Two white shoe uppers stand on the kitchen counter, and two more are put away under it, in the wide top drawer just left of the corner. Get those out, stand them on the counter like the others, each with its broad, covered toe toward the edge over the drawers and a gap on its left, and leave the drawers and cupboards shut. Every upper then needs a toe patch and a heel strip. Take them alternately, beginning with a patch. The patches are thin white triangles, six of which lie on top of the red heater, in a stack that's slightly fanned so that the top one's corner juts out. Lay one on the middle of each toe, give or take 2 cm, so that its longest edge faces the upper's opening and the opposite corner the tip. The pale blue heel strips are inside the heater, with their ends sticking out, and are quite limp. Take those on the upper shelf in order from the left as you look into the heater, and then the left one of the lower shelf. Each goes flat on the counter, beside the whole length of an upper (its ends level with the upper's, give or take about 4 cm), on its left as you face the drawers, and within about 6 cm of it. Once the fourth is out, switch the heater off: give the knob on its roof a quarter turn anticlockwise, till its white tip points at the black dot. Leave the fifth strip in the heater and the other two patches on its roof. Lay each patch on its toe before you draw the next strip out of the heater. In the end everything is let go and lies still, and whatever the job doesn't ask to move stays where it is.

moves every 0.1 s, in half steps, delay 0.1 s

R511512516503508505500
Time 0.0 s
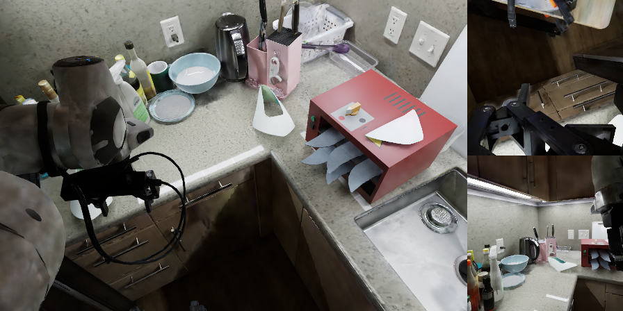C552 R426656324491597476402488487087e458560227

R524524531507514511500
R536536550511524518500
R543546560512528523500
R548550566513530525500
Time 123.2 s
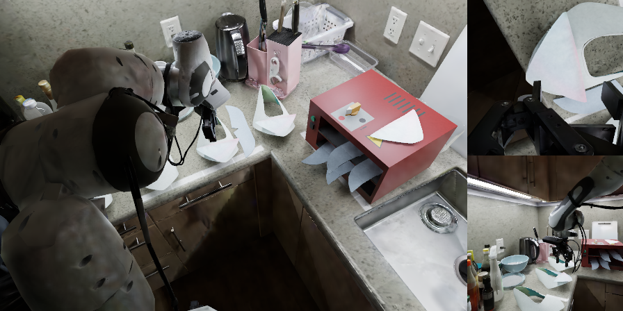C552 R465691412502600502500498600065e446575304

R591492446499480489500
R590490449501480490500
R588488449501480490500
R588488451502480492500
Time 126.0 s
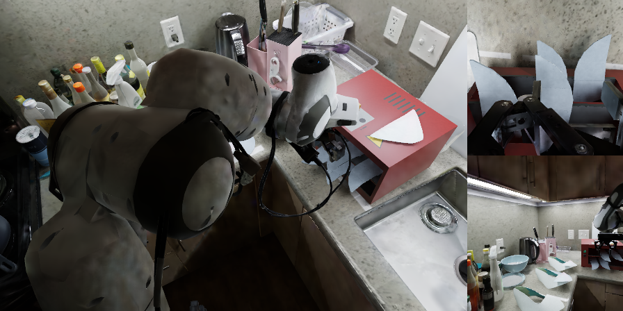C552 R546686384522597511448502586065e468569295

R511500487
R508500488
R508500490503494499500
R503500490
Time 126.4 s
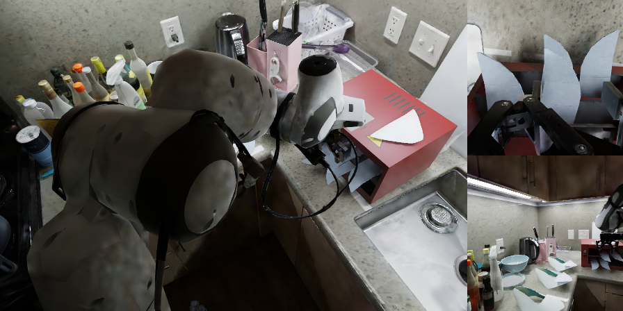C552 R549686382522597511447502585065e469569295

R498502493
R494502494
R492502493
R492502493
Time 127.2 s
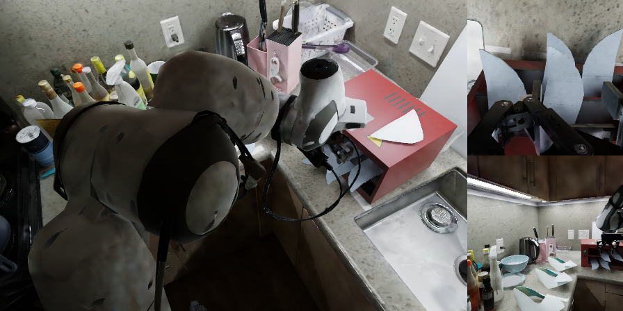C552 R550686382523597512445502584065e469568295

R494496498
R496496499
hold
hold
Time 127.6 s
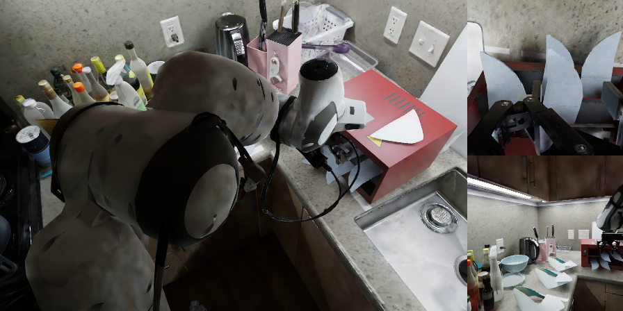C552 R549686381522597513445501583065e469568294

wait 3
R505518504
R509536505
R514556509
R520570509
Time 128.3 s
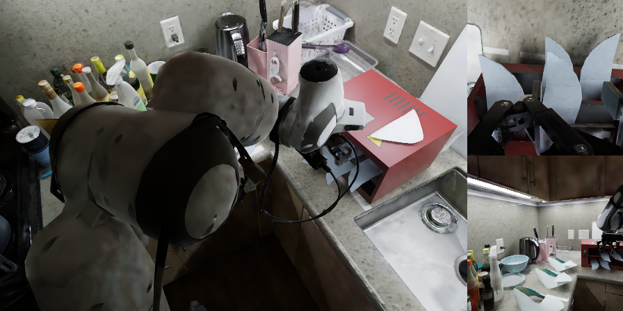C552 R548687381522597513445501583065e469568294

R526578511
R527580513
R525558514
R522536516
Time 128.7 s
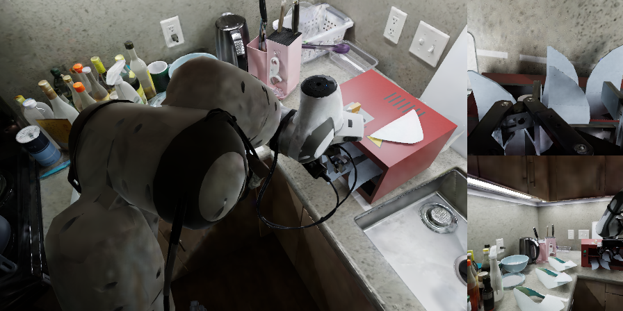C552 R549697381521597513445501583065e471572299

R520516517
R516506516
R513504513500502500460
R508504507498502499460
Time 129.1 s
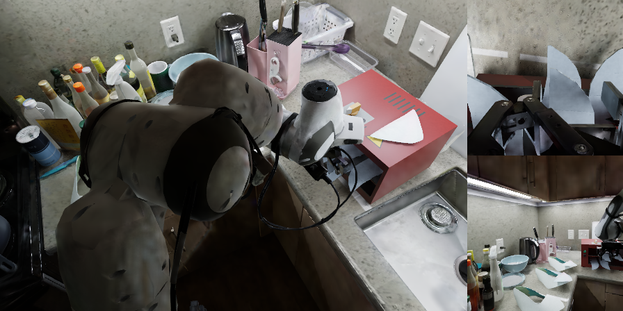C552 R551700382522597513445501583064e472574302

R504506501498500499460
R501504498497500501460
R497502497497500501460
R497498497499500502460
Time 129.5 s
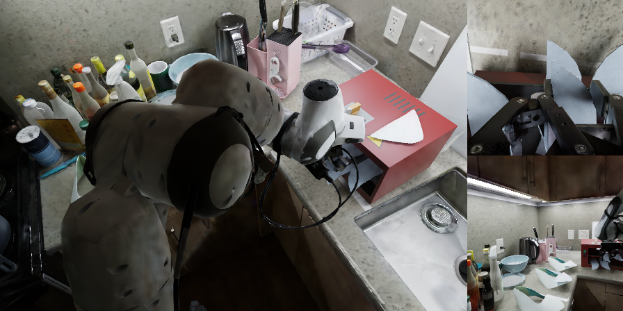C552 R552701383523596513445502584044e472575303

R497498497499500502460
R497498497
R497498497
R497498497
R497498497
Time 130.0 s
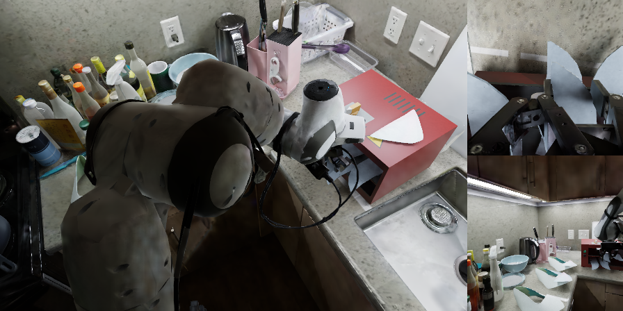C552 R552701383523597513445502584044e472575303

R479488487
R460476474
R437456461
R417440446
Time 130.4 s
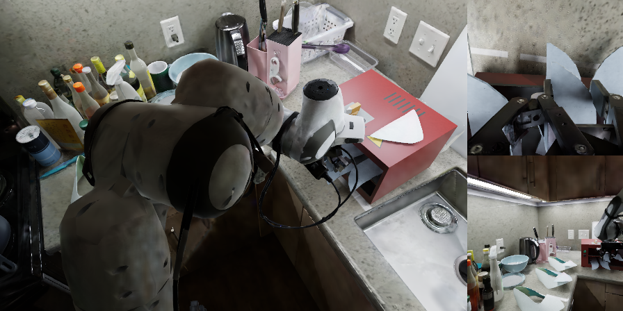C552 R551700383522597513445502583044e471574302

R410412439
R408394434
R421376440
R431366446
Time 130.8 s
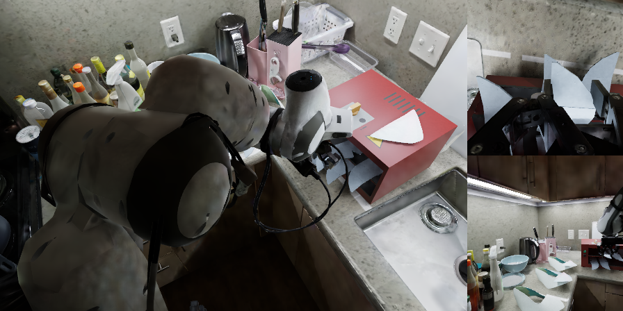C552 R542688378523597512444504583044e467566290

R448362458
R461362466
R473364474
R482364484
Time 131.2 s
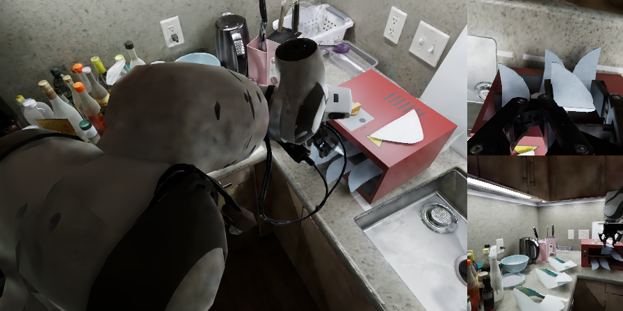C552 R536667374522597512444502583044e467559272

R490366492
R492366499
R493410502
R495452503
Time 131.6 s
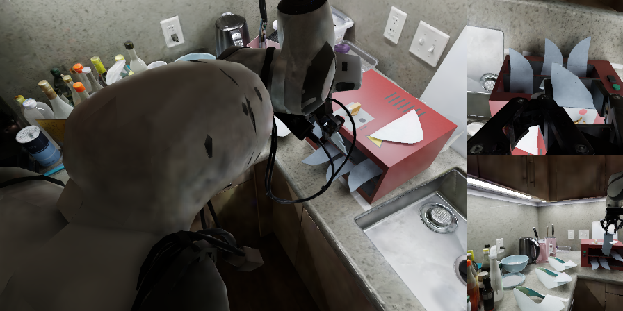C552 R535646372520597514444500583044e468557260

R496488501497504495490
R497506501497504495490
R497508503497504495490
R497508503
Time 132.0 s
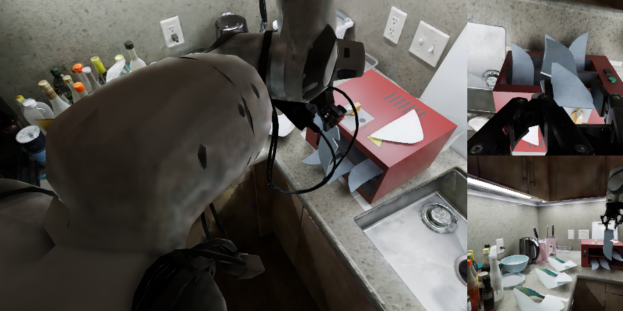C552 R535642372521597514445500583044e468557258

R499508502
R500506500
R503504499
hold
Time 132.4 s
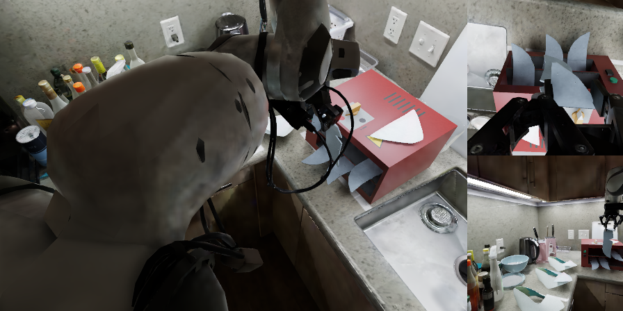C552 R534642372523597512446502584044e468557259

hold
hold
hold
hold
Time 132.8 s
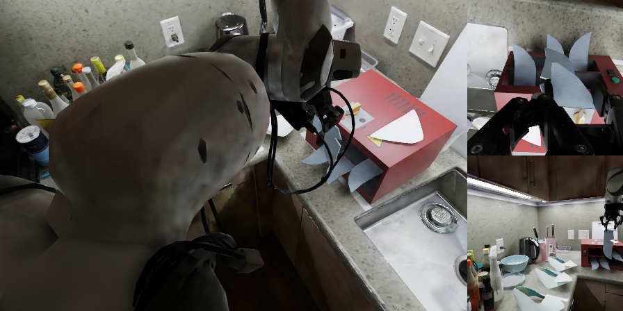C552 R535643372523597512446502584044e468557259

hold
hold
hold
hold
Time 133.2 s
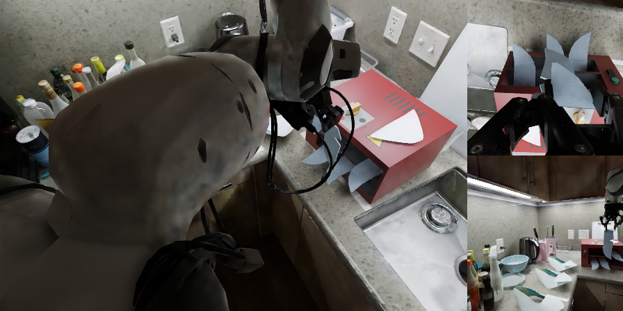C552 R535643372523597512446502584044e468557259

hold
hold
hold
hold
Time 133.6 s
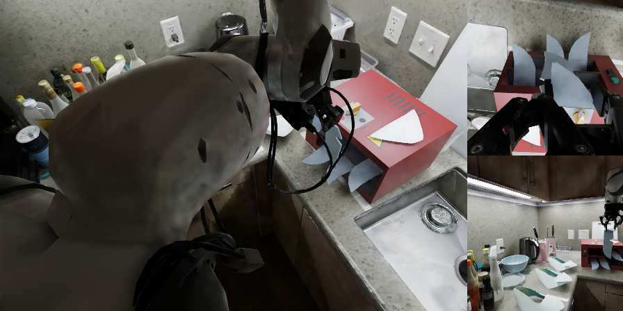C552 R535643372523597512446502584044e468557259

hold
hold
hold
hold
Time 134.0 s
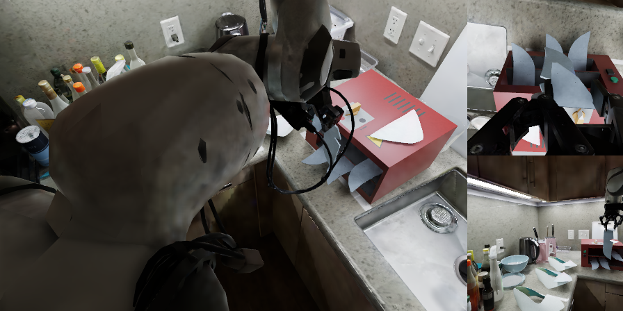C552 R535643372523597513446502584044e468557259

hold
hold
hold
hold
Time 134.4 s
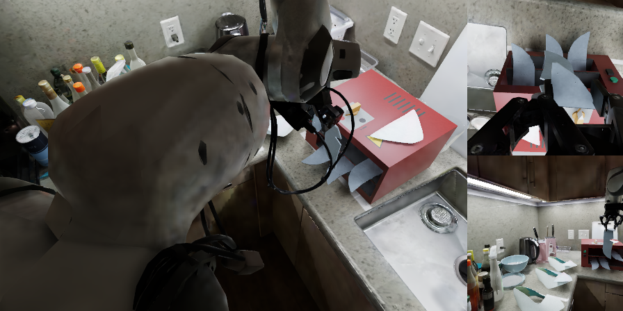C552 R535643372522597513446502584044e468557258

hold
hold
hold
hold
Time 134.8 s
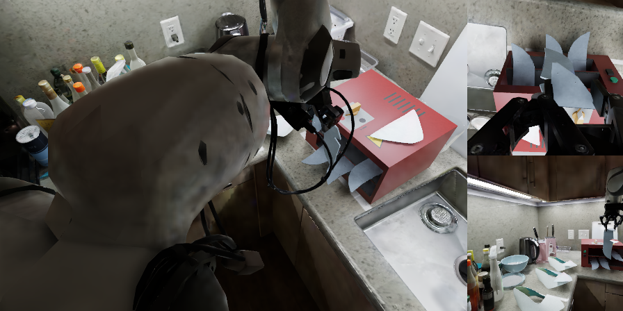C552 R535643372522597513446502584044e468557258

hold
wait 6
R479502508500490500490
R458502514500482500490
R430504521500472500490
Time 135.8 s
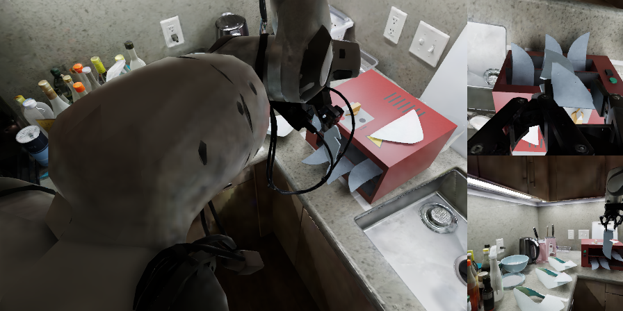C552 R534643373522597513444502583044e468557258

R412504526500466500490
R403504527500462500490
R403504527500462500490
R403504525499462502490
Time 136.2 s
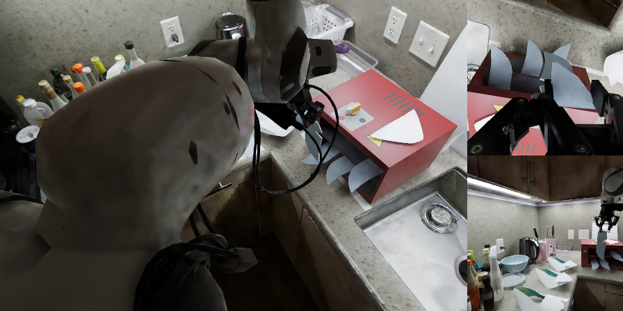C552 R522644377520597516431502572044e468557257

R405504526499462502490
R405504528499460502490
R403504527499460502490
R400506529499462502490
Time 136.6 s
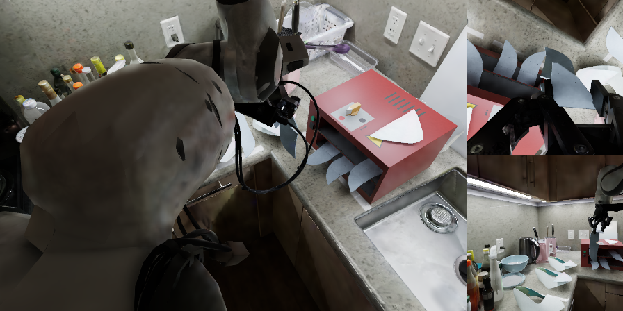C552 R509644381517597519417504556044e467557256

R400506529501462504490
R400506529501462504490
R400504529501462504490
R400504529499462504490
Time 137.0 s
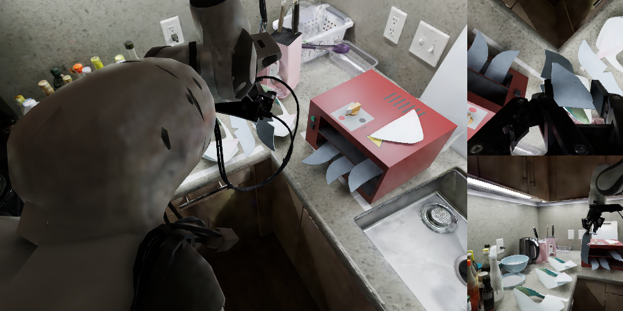C552 R495645386513597522408504538044e466557256

R400506529499462504490
R402506531499462504490
R405510532499462502490
R407512535499462502490
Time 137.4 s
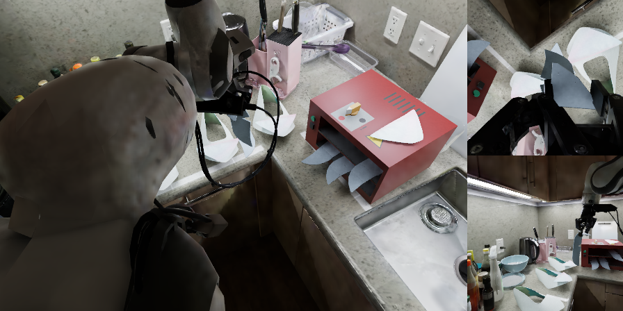C552 R481645389508597524402503519044e466557257

R406512537497462501490
R405512539497462501490
R406508543497462501490
R405506547497462501490
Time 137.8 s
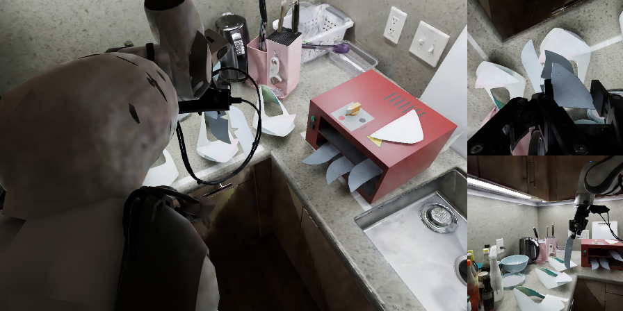C552 R467647392502597525400503498044e464557260

R406506549498462499490
R407510554498462499490
R408512556498462499490
R412518564498460499490
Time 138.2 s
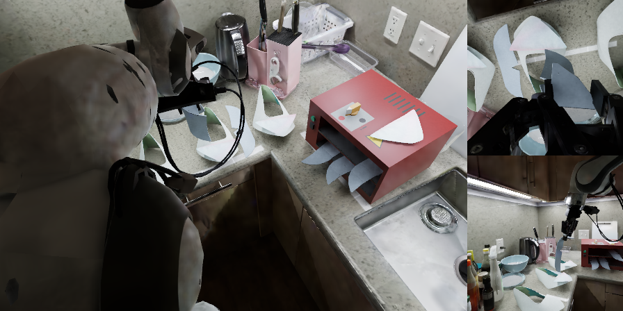C552 R454648397497597525403503478044e461557265

R416522570498460499490
R422526578498470499490
R426530585500480500490
R432536592500490500490
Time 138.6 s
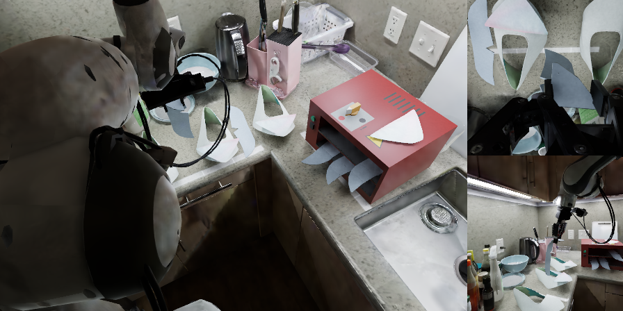C552 R442650404493597524408503460044e456559273

R437540595
R446544600
R451546604501500503490
R456548608
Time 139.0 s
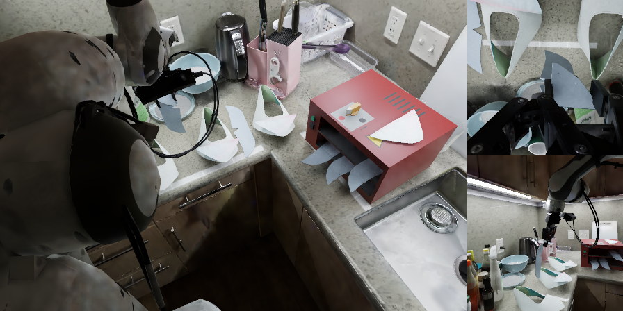C552 R435654413492597524410503457044e450562282

R460550609
R462550610
R462552610501502503490
R473564577499502502490
